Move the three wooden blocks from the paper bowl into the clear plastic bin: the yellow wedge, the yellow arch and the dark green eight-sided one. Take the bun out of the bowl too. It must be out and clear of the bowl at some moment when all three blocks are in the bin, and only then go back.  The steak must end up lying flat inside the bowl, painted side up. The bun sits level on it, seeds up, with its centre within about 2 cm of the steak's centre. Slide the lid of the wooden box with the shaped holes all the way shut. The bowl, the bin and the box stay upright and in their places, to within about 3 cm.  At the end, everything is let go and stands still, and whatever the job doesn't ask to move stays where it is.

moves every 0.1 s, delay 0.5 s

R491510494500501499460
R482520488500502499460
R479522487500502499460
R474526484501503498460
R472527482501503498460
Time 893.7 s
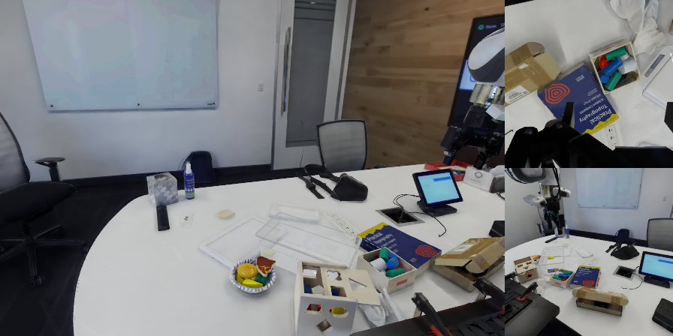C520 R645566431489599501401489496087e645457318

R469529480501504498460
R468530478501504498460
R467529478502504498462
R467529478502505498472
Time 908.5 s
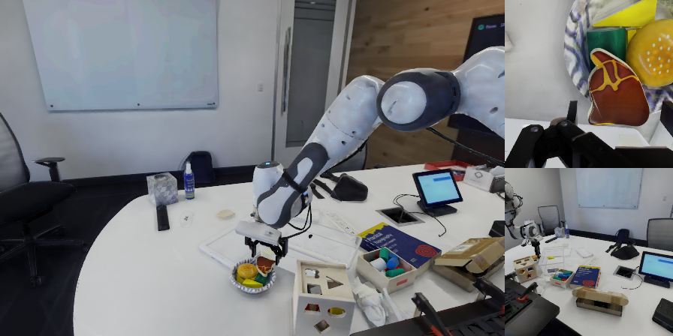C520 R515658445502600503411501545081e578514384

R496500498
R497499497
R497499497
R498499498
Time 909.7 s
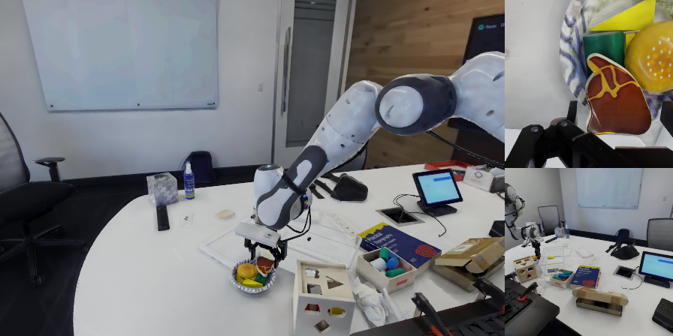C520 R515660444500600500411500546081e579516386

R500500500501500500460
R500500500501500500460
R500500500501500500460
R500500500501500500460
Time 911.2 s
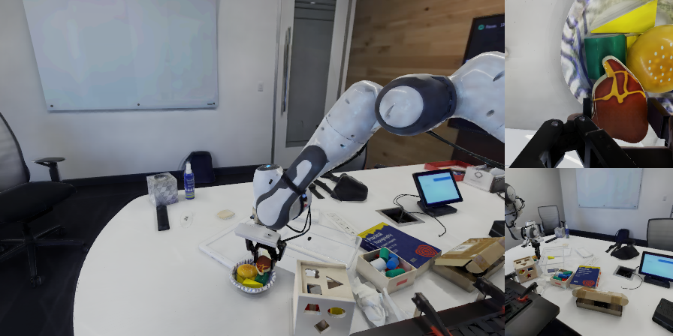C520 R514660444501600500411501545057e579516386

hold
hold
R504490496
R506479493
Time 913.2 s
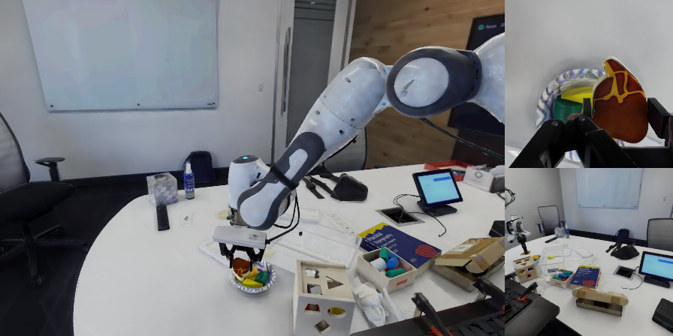C520 R494646421498600502401498516057e574507374

R468517475499483498490
R473515481499486498490
R474521482499486498490
R475525484499486498490
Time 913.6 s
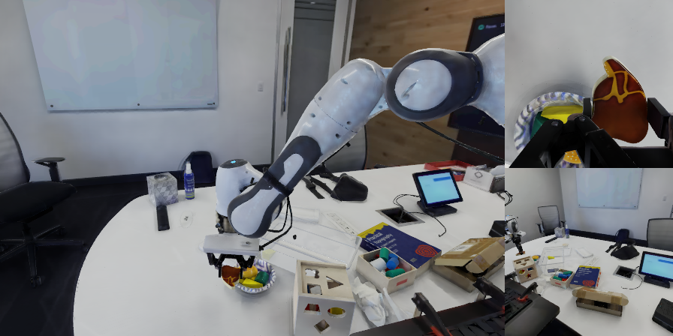C520 R487647412498600502400498502057e571509371

R474528484499486498490
R479524489500489498490
R484525494500492498490
R488524499500494498490
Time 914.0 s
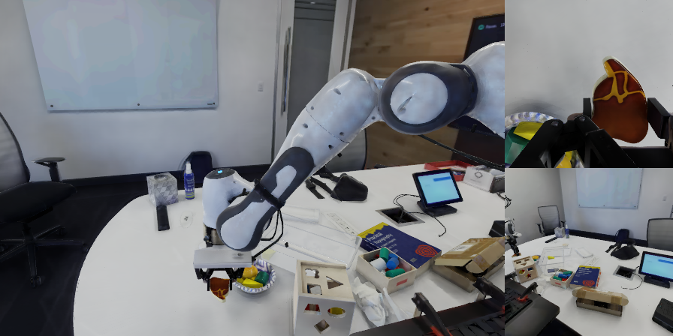C520 R480651404498600501401498490057e567514369

R491523503500495498490
R493519505500496498490
R494516505500496498490
R495514505500497498490
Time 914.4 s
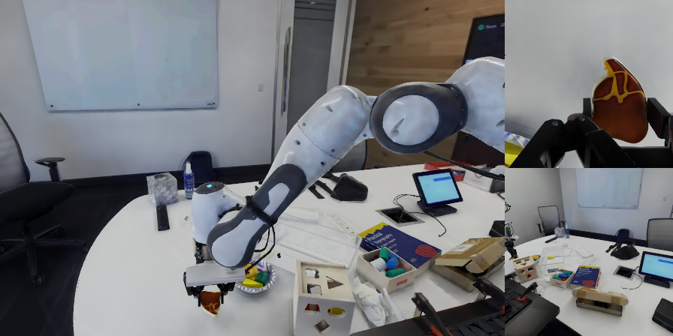C520 R475658399498600501402499481057e565520367

R495512505500497498490
R496511504500497498490
R496508504500497498490
R496506504500497498490
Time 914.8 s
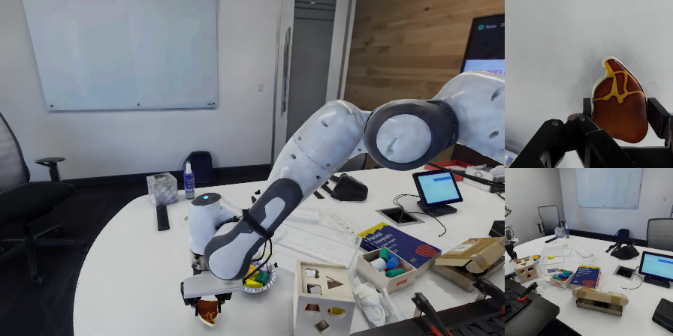C520 R474664398498600501402499479057e563527367

R496503504500497498490
R497502504500497498490
R497501504500497498490
R498502504500497498490
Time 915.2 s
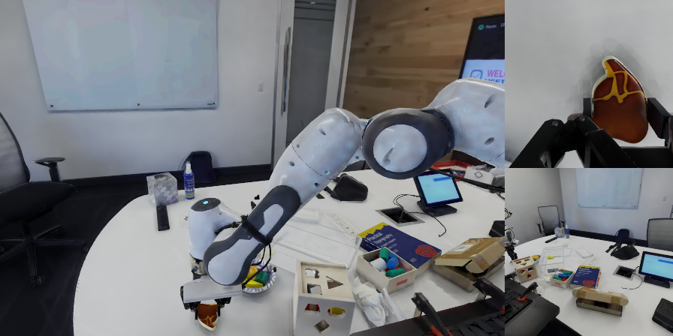C520 R473667398498600501402499479057e563530367

R497502504500497498490
R496504502
R496506501
R497505500
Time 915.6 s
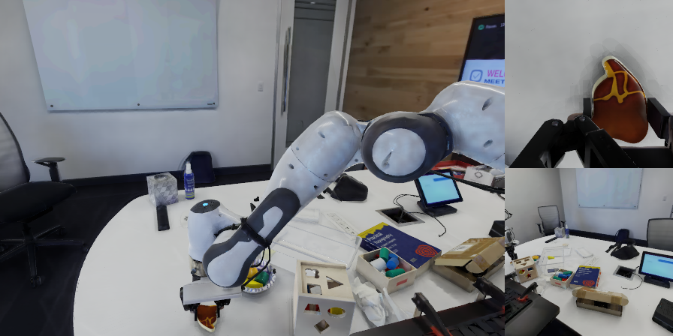C520 R473668398499600501402499479057e563532367

R498504500
R499502500
hold
R500500499499500500514
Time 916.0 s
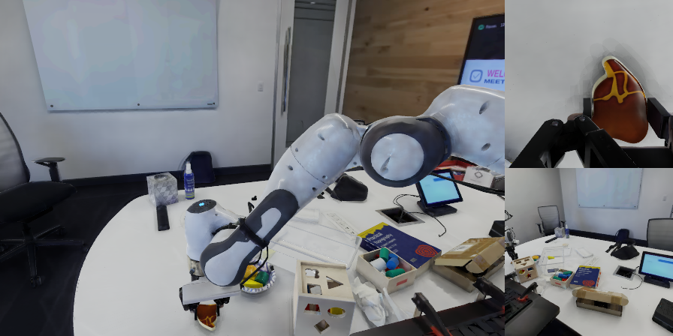C520 R472669399501600501403501476057e563533367

R500500499499500500512
R500500499499500501512
R500500499499500501507
hold
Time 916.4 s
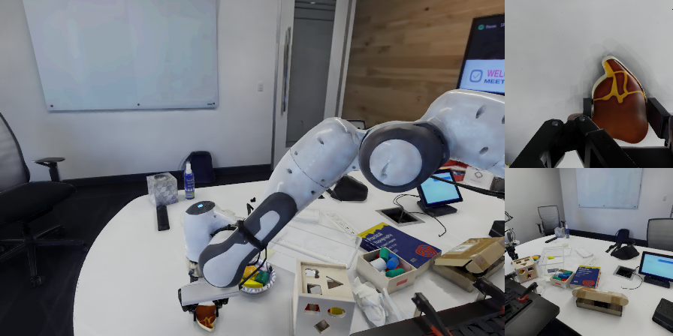C520 R472670400500600502403501476057e562535367

hold
hold
hold
hold
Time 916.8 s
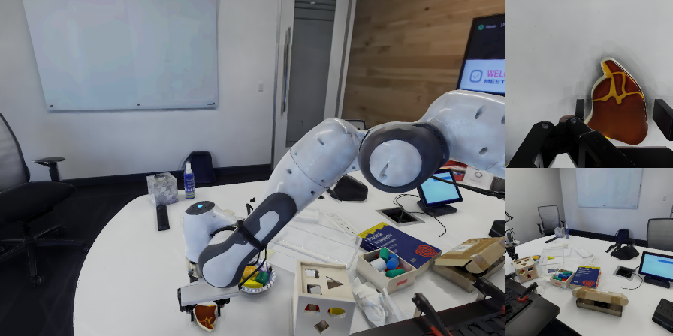C520 R472670399501600501403501476069e563535367

hold
hold
hold
hold
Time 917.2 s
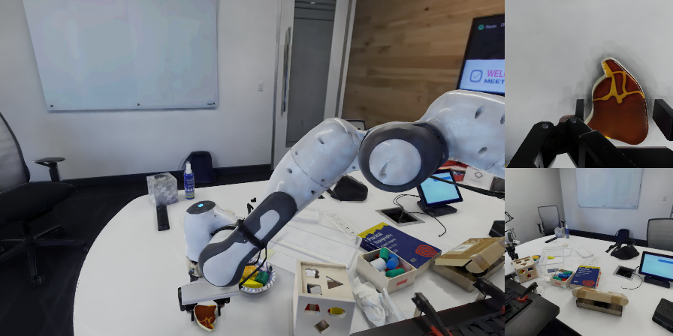C520 R472670400500600500403500476069e563536367

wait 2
R506489499
R511478498
R520463511503493500500
R527451525505487500500
R532452535506484500500
R536457540507483500500
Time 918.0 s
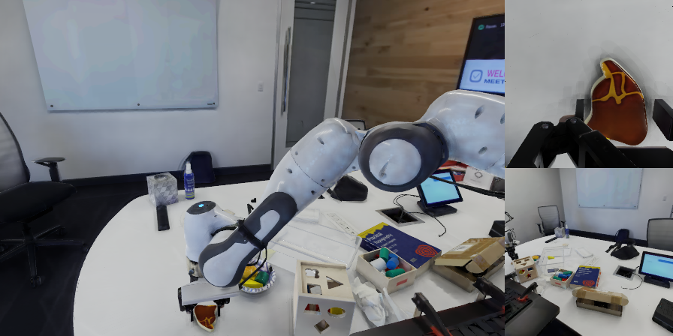C520 R472670399499600500403500476069e563534368

R536466538506483501500
R536475536506482501518
R535480536506481502518
R532483534506483502516
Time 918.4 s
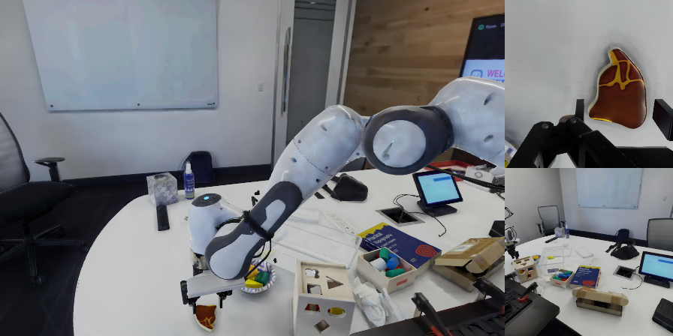C520 R474661404497600504406498466069e565526370

R533485535506482502506
R534487536507482502500
R532489534506483502500
R531497533506484503500
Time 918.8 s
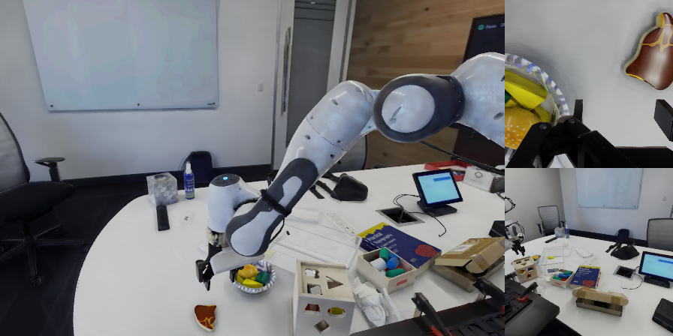C520 R482654416493599509414498450080e571516375

R528502531505485503500
R525506528504486503500
R520507523504488502500
R513511516502492502500
